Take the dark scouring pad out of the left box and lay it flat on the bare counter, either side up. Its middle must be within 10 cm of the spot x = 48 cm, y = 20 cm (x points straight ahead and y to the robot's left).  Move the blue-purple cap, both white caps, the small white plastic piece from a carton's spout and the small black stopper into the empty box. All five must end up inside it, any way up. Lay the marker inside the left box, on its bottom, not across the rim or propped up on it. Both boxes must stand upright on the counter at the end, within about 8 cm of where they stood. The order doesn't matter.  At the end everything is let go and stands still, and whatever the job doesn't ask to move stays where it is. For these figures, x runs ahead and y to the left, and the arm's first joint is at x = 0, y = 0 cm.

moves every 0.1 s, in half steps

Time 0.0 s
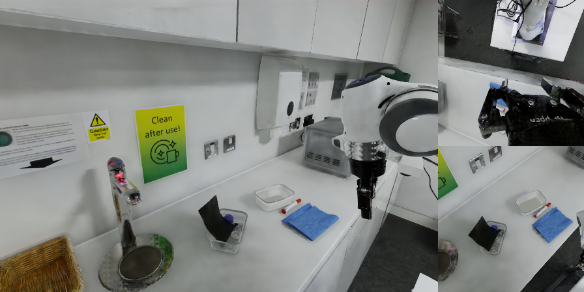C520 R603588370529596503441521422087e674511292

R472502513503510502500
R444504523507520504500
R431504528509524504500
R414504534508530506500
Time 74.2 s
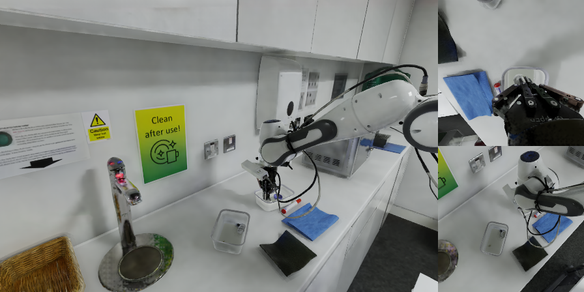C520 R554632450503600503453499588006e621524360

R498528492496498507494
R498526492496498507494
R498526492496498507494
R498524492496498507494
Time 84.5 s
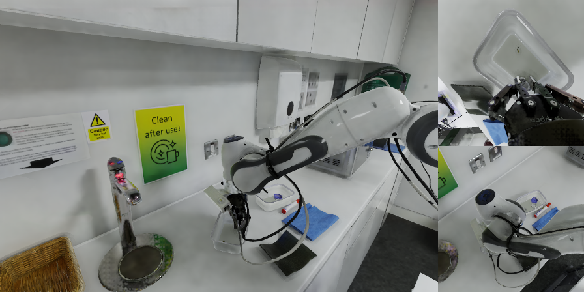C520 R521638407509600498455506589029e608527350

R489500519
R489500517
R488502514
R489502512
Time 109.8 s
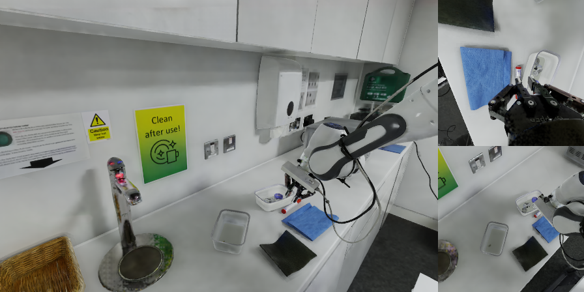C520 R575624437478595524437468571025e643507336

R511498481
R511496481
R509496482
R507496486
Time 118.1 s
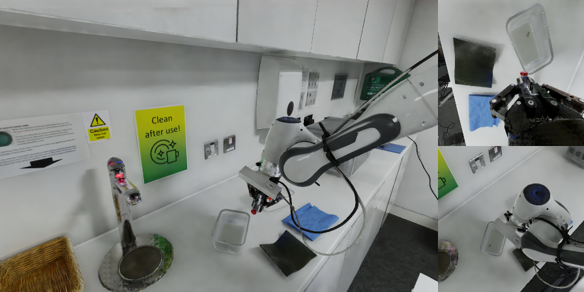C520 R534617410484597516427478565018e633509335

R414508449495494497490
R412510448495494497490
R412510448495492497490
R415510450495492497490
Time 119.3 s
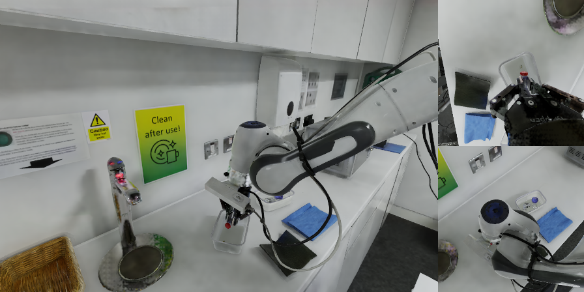C520 R512619395487599511423483561018e620515339

R472504481
R477504484
R476502482
R476502482497496501490
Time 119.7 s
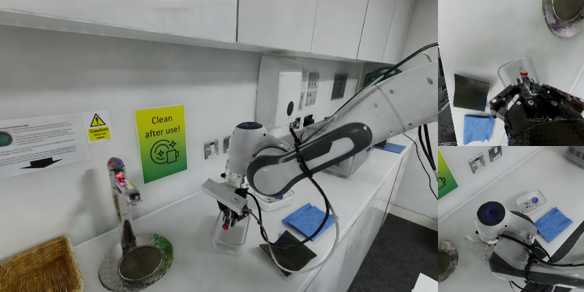C520 R510620394488599511422483560018e619515339

R480502484
R483502486
R486502488
R488502489
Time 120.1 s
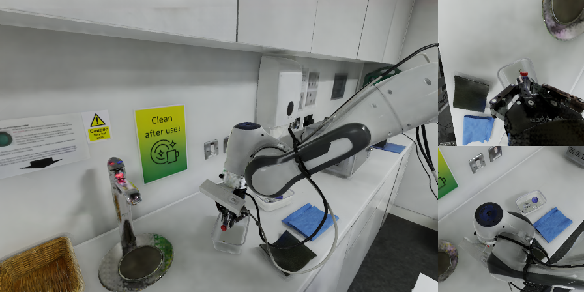C520 R509620393488599511422484560018e618516339

R489502491
R493500496
hold
hold
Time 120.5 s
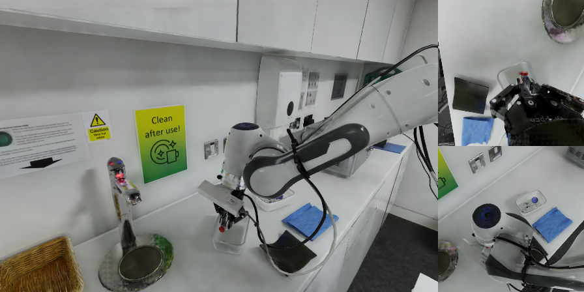C520 R507620392487599510421484559018e618516339

hold
hold
hold
hold
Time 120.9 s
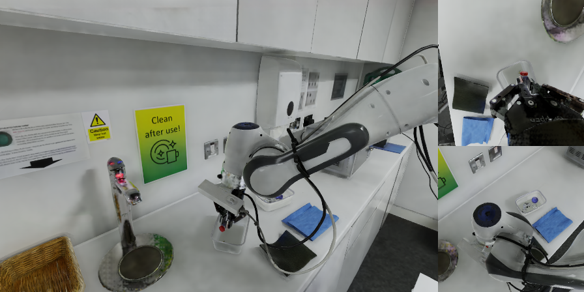C520 R507620392487599510421484560018e618516340

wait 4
R501518498
R502534497
R502552497
R499560497
R498548499
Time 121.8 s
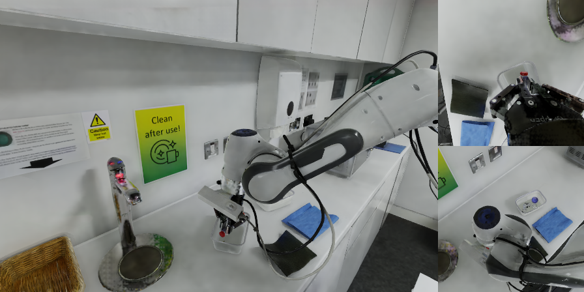C520 R507625392488599509421486560018e616518341

R500544500
R500536500
R502532501
R502528501
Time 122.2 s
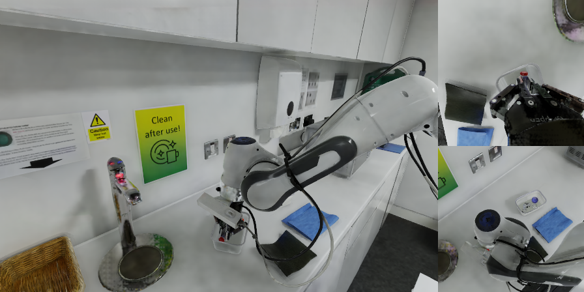C520 R507631391488599508421486560018e614519343

R503526502
R503524502
R503524502
R503520502
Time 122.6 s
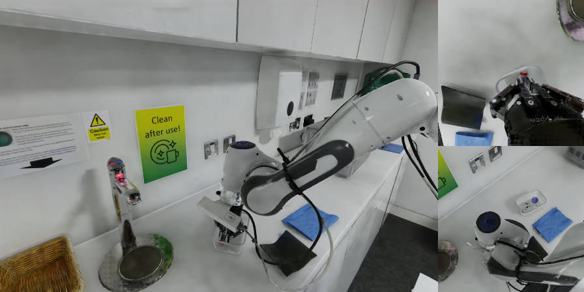C520 R507634391488599507421486560018e613520343

R505518503
R505516503
R504512505
R504510505
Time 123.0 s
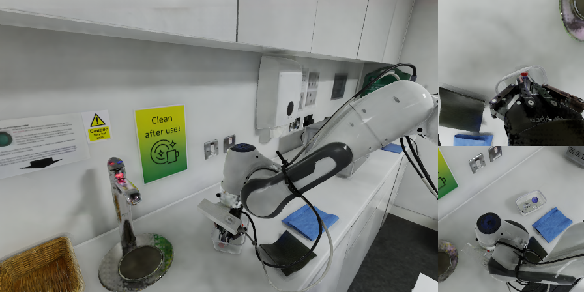C520 R507636391488599507421486560018e612521344

R504506505
R504506505
R504504505
R504504505
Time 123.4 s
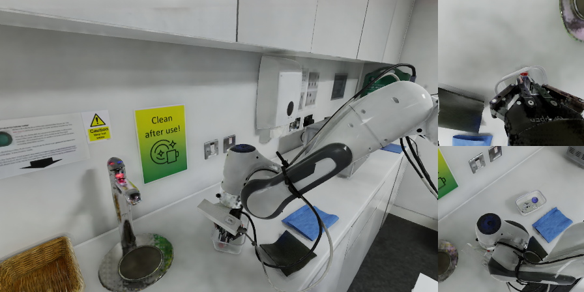C520 R507636391488599508421485559018e612521344

R505504503504502501514
R506502502503502499508
R504498498503502499508
R502496497
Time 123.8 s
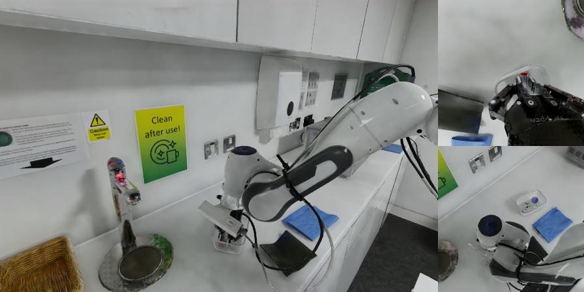C520 R507637392487599509421484560025e612521343

R502496497
R504496498
R504496501
R504496501
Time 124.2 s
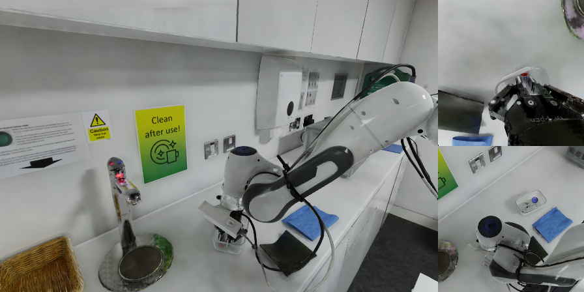C520 R507637391487599510421484560025e612521343

R504496501
hold
hold
hold
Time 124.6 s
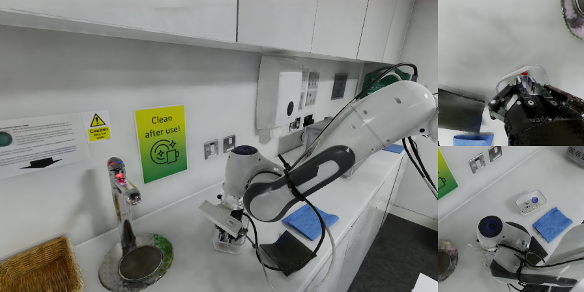C520 R507636391487599510421484560025e613520343

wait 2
R500466500
R500428500
R500390500
R500362500
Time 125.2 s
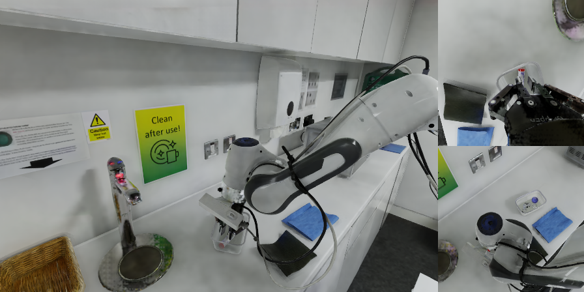C520 R508628392487599512422483560025e616518341

R515364520
R529378539493498500500
R535418548493498500500
R533450548492496502500
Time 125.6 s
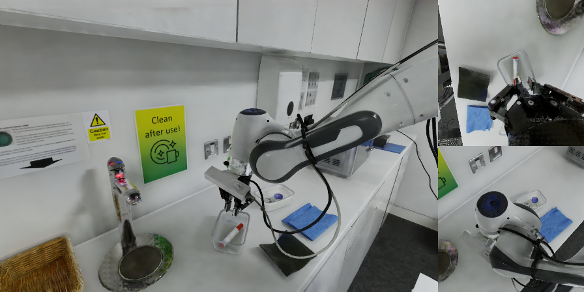C520 R513610398488598513422482561025e623513337

R521476536493496500500
R513488523490496501500
R508492513490496501500
R503490509490494501500
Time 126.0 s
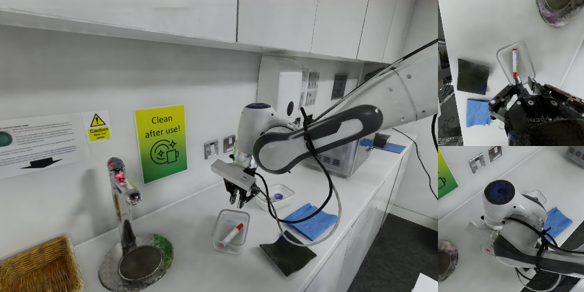C520 R517608403488598513422483561025e625512338

R502486508492494502500
R502486508492496502500
R498488503492496502500
R498488503492496502500
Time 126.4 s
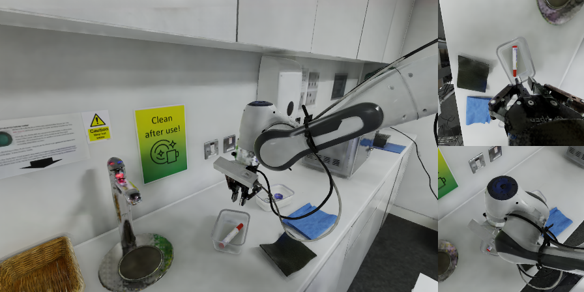C520 R518607405488598513422483561025e625512338

R498490506492496502500
R496490502492496502500
R494492501492496502500
R492494497492496502500
